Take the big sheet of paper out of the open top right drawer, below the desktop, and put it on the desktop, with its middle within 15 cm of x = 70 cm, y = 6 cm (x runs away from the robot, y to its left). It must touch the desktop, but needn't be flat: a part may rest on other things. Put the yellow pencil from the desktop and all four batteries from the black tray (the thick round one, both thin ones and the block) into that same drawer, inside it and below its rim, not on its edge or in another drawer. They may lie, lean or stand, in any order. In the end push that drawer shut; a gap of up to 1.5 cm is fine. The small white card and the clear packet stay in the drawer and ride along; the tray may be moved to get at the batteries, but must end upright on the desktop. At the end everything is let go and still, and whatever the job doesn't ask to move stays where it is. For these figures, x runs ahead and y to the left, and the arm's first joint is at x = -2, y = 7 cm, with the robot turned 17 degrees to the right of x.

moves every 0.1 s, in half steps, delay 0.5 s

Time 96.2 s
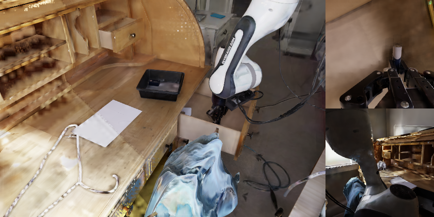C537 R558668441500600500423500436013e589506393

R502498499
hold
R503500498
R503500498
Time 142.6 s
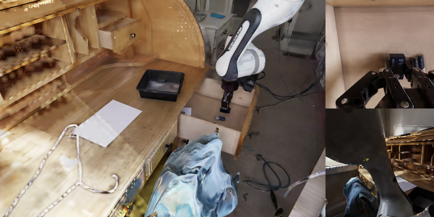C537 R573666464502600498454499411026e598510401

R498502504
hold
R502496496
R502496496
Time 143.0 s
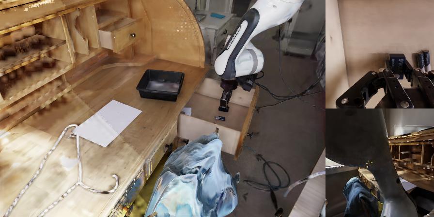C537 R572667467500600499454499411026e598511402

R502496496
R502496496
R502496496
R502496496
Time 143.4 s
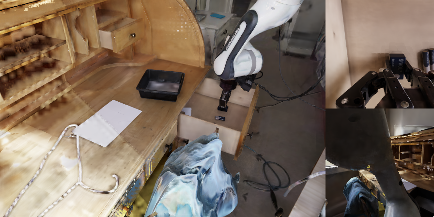C537 R572668469500600500455500411026e598512402

R502496496
R502496496
R502496496499500498514
R502496496499500498514
R501494497500500500514
R501494497502500499506
R501496497
R502498496
R502500496
hold
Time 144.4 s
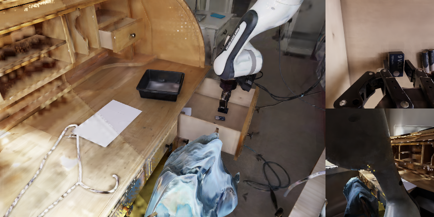C537 R572668469500600499455499411037e598512402

hold
hold
hold
R500482500
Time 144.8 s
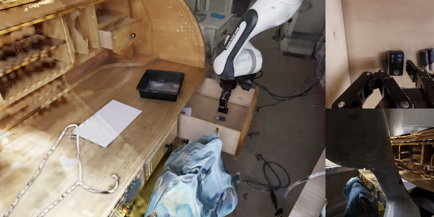C537 R572667469500600500455500411039e597512402

R499466496
R501424487
R503390479
R508362468
R512346458
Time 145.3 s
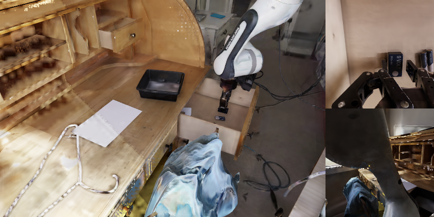C537 R572667468500600499455500411039e597512402

R535356438497502499493
R556372419499502498493
R574416409500502500484
R580450407502500499489
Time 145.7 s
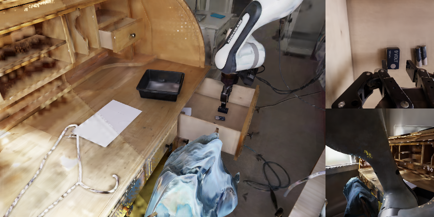C537 R572660468500600501456501410039e598506399

R580474415504498499492
R556488443506496501500
R554492451506496501489
R556492455507494503489
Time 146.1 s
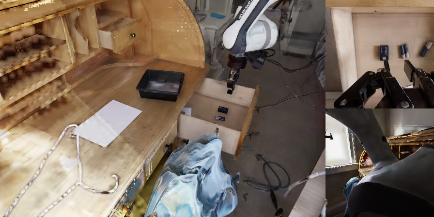C537 R575638461499600501455501411031e603488388

R566492451508494502493
R550492464507494503500
R549502462509496503490
R547514463511496505489
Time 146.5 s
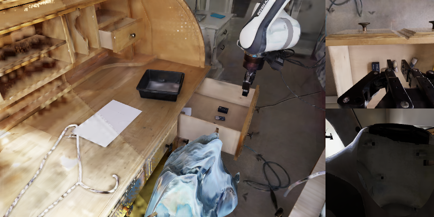C537 R586634449500600501453501412019e609479380

R548524460511496505492
R534520472508496504500
R518528490508496504500
R500534507509496503500
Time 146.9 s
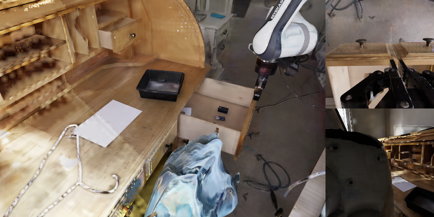C537 R595634441500600503453503412010e612476377

R493542514509496503500
R491548516508496504500
R492548517507496503500
R493542519505496504500
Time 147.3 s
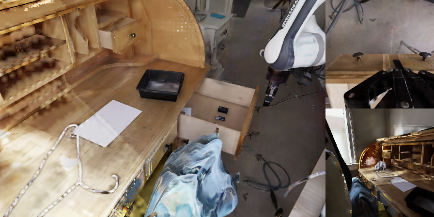C537 R602637433499600507453506412000e615476377

R493536522505496504500
R491534523505496504500
R491532526505496504500
R488532525505496504500
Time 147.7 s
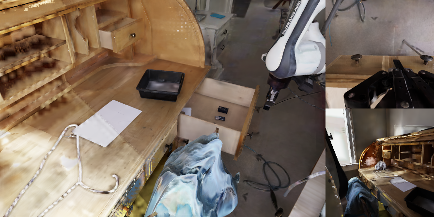C537 R602641432498599510454508412000e615478380

R488528525505496504500
R488522525504496502500
R488518525
R489514527
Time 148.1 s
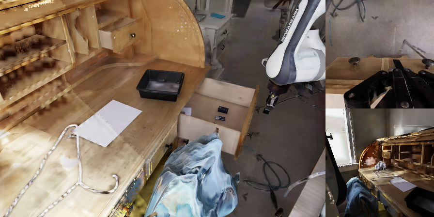C537 R602645432497599512454509412000e615481384

R488512525
R490512524
R490512521
R495510513
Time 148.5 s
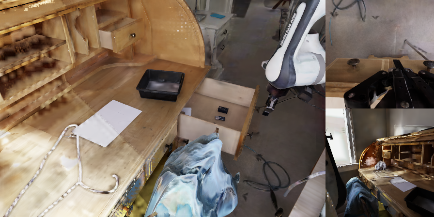C537 R602647432497599513454510412000e614483387

R498508508
R499504503
hold
R499496498
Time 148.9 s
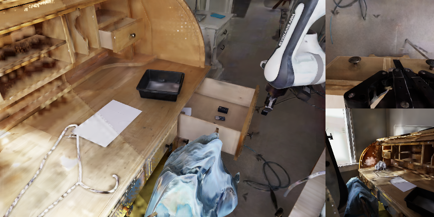C537 R602647433497599514455511411000e614483388

R501494497
R501494497
R501494497
R501494497
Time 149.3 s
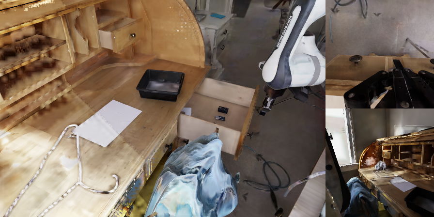C537 R601649435496599514455511411000e614485389

R501494497
R501494497
R501494497
R488496503502500503500
R473498511505500504500
R451502524509500506500
R431506534513500508500
R430510535510500508500
R419518541511502509500
R403522549514502510500
R401522550514502510500
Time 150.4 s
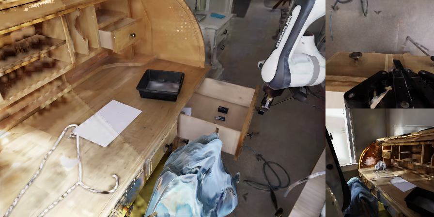C537 R600648436495599515456511411000e614485390

R393530553515502512500
R392536554515502512500
R403538549512502511500
R402548547511502512500
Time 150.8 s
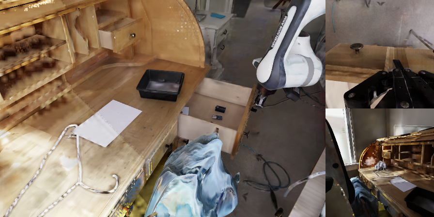C537 R592647440492597521457515411000e613487390

R400554548511502512500
R408554546510502510500
R404562548510500510500
R400566548511500512500
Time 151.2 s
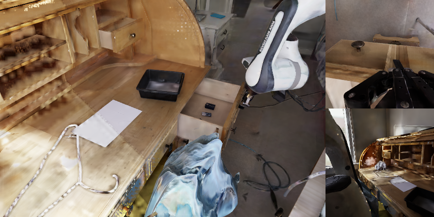C537 R580648446487595528458520412000e608491393

R408562546511502512500
R403564546511502512500
R402566547509500513500
R418556539508500512500
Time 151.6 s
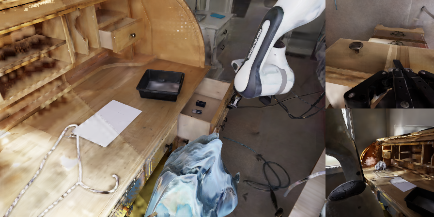C537 R570652451483593532458522412000e603498396

R418552539508500512500
R421548537508500512500
R423544533507500510500
R426540531507500510500
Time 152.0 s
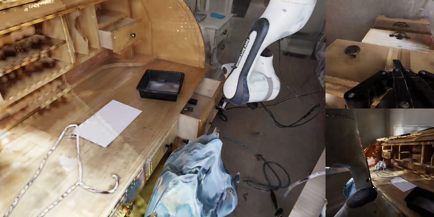C537 R560658456479591536458524413000e599506400

R433534526506500508500
R440532522506500508500
R449528518504500507500
R458526514504500507500
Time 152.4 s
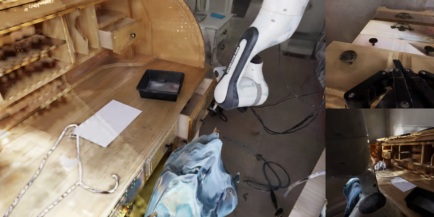C537 R552662461476589538457526413000e596514402

R460524513503500505500
R461524510503500505500e473536496
R459522511
R459522511
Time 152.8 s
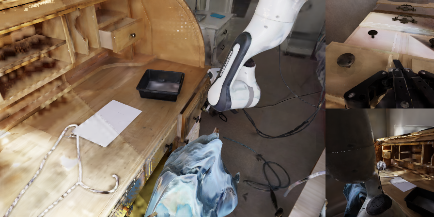C537 R546665464473588540457526414000e593518403

R464522507
R470522506
R475522502
R478522500
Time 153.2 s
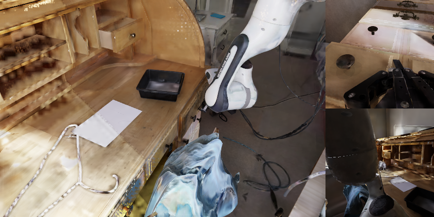C537 R543665466472587541457527414000e592520403

R478522500
R478522500
R481520501
R486516500
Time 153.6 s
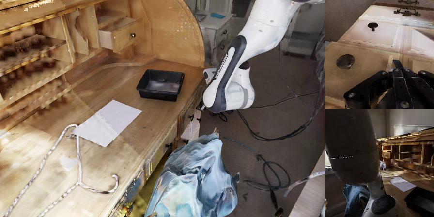C537 R541665467472586542457527414000e591521402

R491508501
R497502502
hold
hold
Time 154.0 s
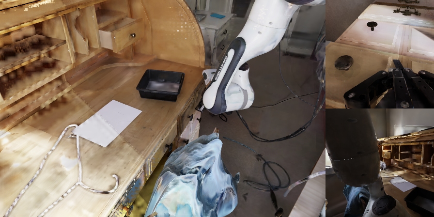C537 R540667467471586542457527414000e590523402

hold
hold
R514490493
R525480483
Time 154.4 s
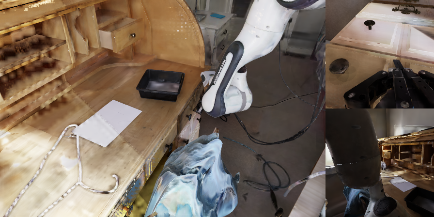C537 R538668467471586542457527414000e589525402

R551452465496502498521
R578424447492502496521
R599396433483504490540
R610376420476506482540
R587398429477504484540
R563426440482504488540
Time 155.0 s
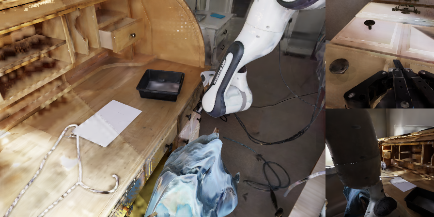C537 R538668467471586542457527414002e589523402

R544458451490504492540
R534484458492504496537
R530496465495504496527
R526498470495504496518
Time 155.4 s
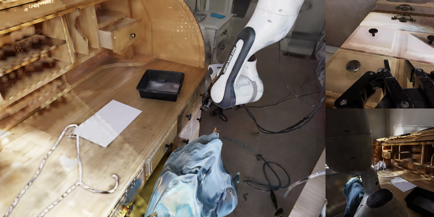C537 R547658463475589538457524413036e593512400

R517492479498502497509
R509488489
R504488495
R502492499
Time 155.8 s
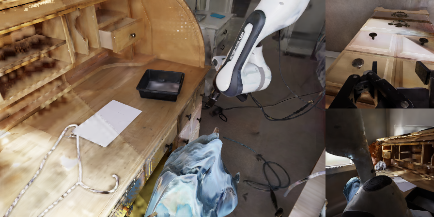C537 R551651459478591534457522413074e596502395

hold
R502504503
R499506503
R499506503
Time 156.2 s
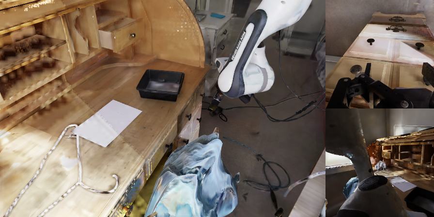C537 R554651456479592533455520413087e596500394

R499506503
R498504504
R498504504
R498504504
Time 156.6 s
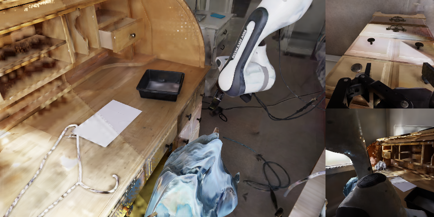C537 R554650456479592533455521413087e596499394

R498504504
R498504504
R498504504
R498504504
R498504504
R498504504
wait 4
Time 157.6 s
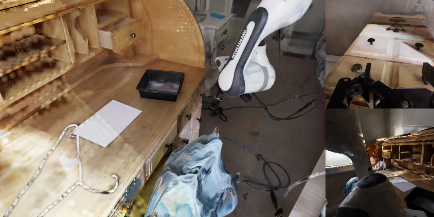C537 R554650456480592533456521413087e596499394

hold
hold
hold
hold
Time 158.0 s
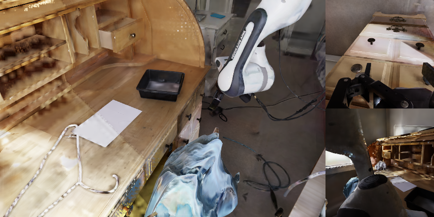C537 R554651456479592533456521413087e596500394

done
